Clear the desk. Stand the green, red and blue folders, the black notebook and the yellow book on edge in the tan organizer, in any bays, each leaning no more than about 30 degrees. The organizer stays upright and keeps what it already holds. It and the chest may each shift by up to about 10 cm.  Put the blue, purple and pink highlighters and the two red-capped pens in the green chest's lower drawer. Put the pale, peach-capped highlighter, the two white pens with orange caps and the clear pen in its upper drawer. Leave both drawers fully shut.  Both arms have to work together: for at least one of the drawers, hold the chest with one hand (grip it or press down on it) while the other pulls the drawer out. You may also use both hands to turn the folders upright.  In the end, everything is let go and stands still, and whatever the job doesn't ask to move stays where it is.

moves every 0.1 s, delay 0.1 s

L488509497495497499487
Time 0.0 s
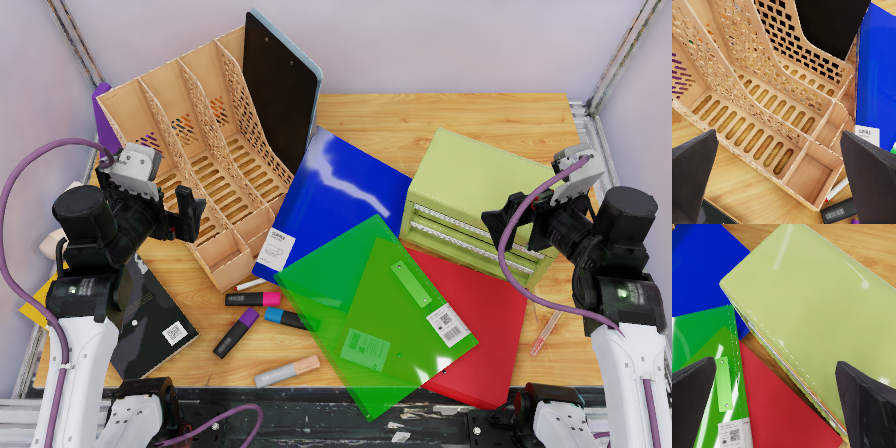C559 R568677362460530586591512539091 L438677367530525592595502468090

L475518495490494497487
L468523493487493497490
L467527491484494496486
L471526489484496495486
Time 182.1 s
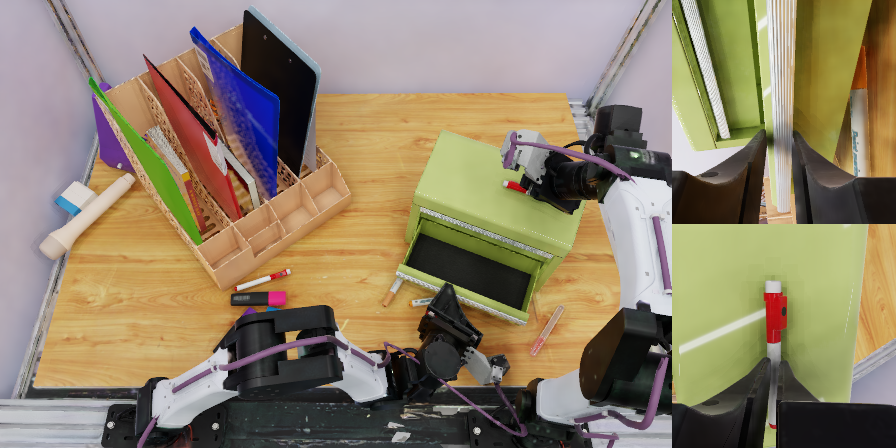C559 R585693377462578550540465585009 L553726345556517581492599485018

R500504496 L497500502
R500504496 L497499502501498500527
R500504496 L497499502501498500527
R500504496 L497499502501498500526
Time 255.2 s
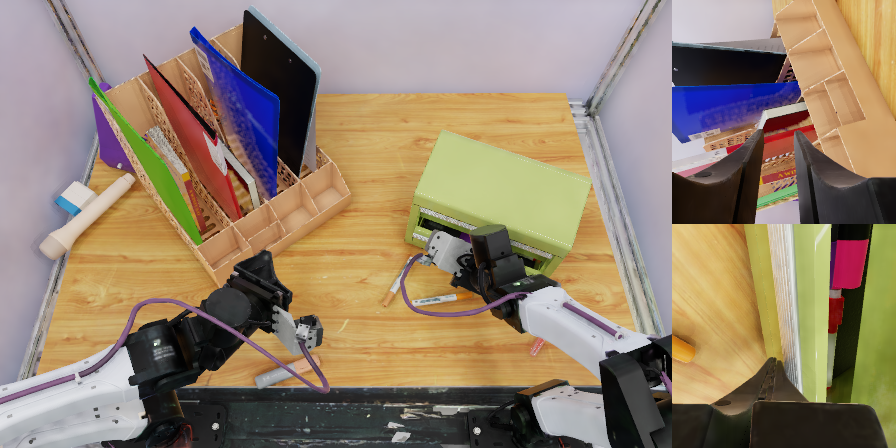C559 R572734361497576565543443570000 L475695345550536578489593464023

R490475524510496504500
R492477522509497504500
R494482517507498503500
R497490510505499502500
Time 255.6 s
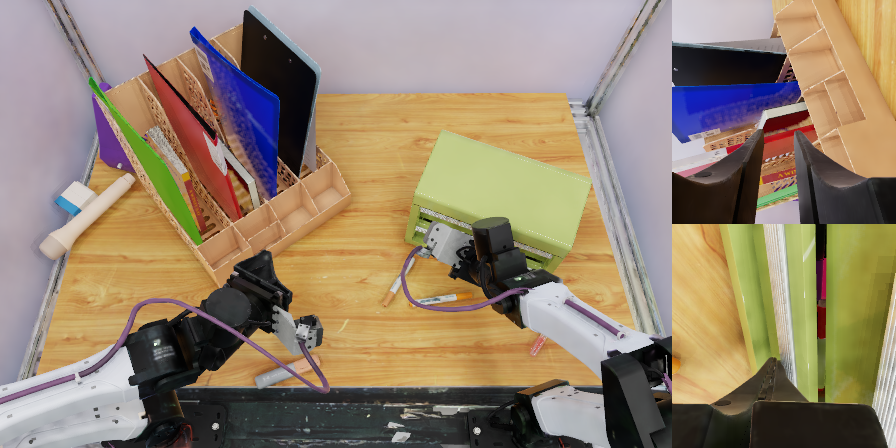C559 R570730365493573568542441568000 L475695345550536578489593464023

R499494505503500500500
R499494505503500500500
R500495505503501500500
R500495505503501500500
R500495504503501500500
R494488492503501500500
R488482480503501500500
R489482478503502500500
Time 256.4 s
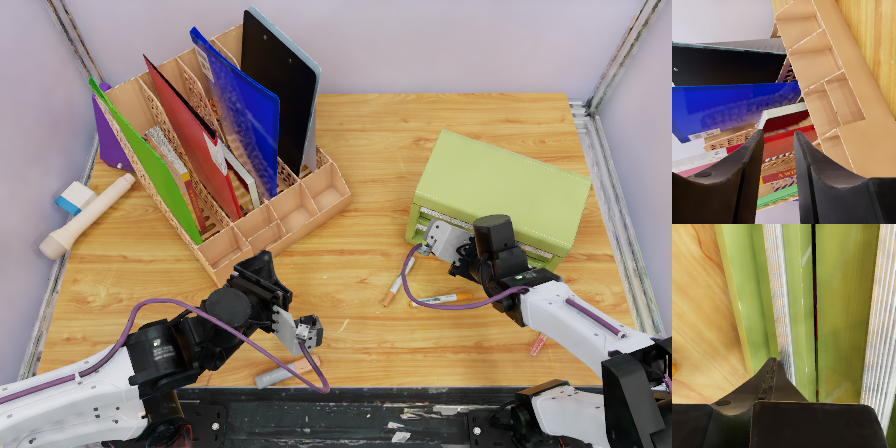C559 R569728366491571569542440568000 L475695345550536578489593464023

R490486471498500500514
R494504461488499498510
R494525455478492494532
R493534454472487492521
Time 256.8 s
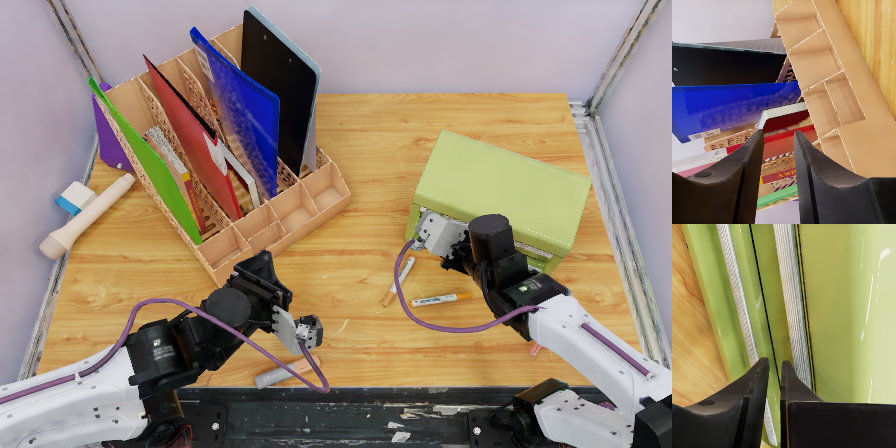C559 R562714366486559579543431559014 L475695345550536578489593464023

R494539456469482491516
R492540457467478490500
R490543456465475490500
R490543454465474490500
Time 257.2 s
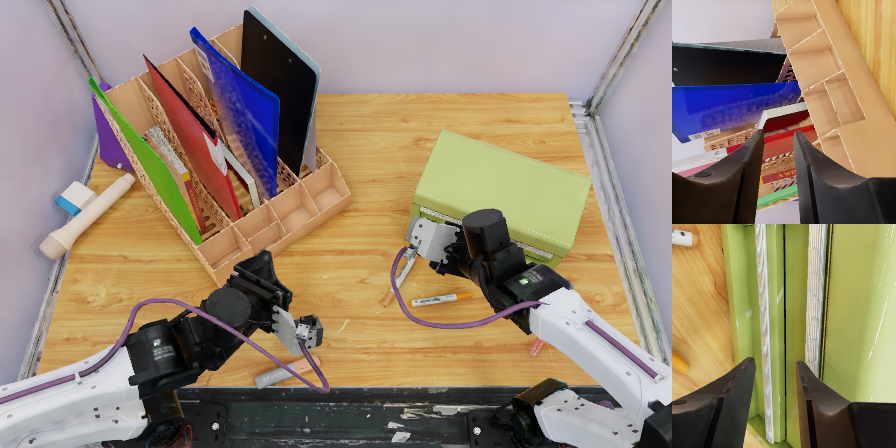C559 R557713364478568570531436571032 L475695345550536578489593464023

R491542452465473490500
R492541450465473491500
R492539448464473491500
R492538447464474491500
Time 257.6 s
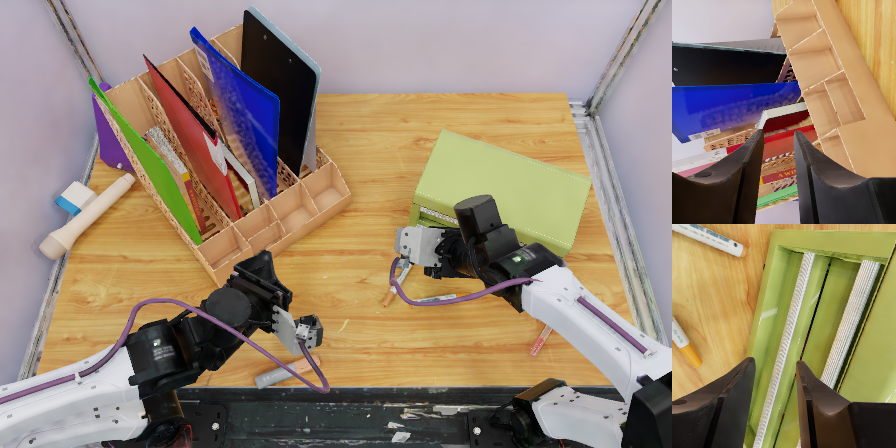C559 R552715362469578554509446584032 L475695345550536578489593464023

R496541448465480491500
R501543450467486492500
R506543451470492492500
R508540452472495493500
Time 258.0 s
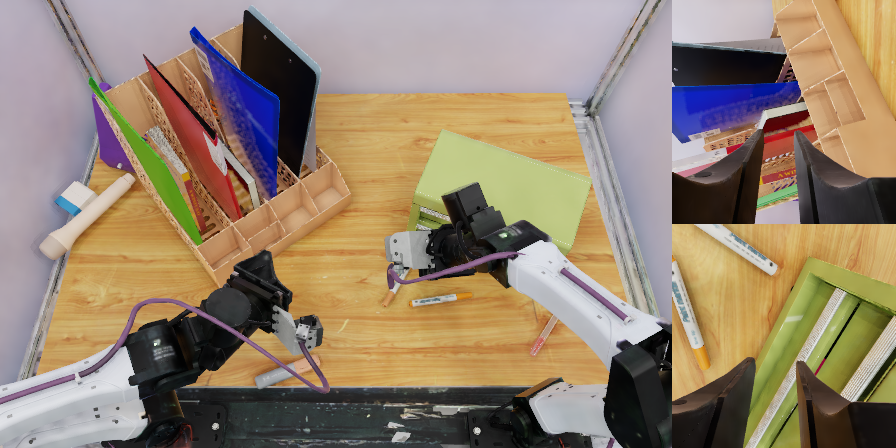C559 R548719361466586539492457590032 L475695345550536578489593464023

R508535454474496494500
R508533456474497494500
R507533456474497494500
R508531455475498494500
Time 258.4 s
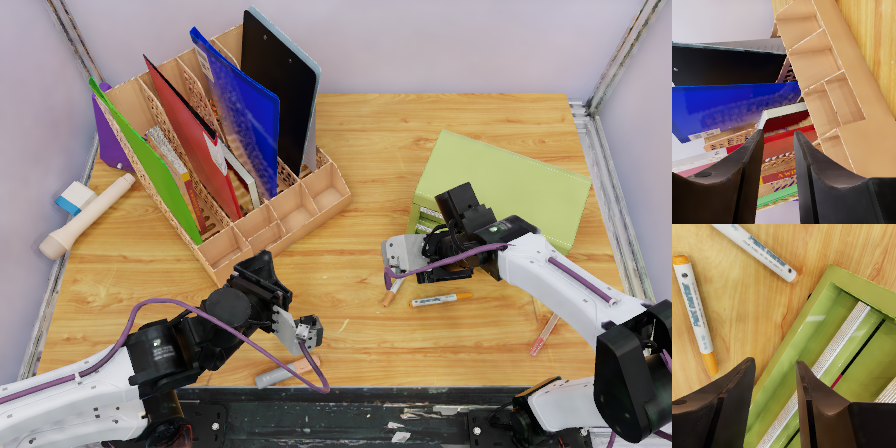C559 R547724360468589531488464593032 L475695345550536578489593464023

R509527454476498494500
R510524453478498495500
R510522454479498495500
R510522453479498495500
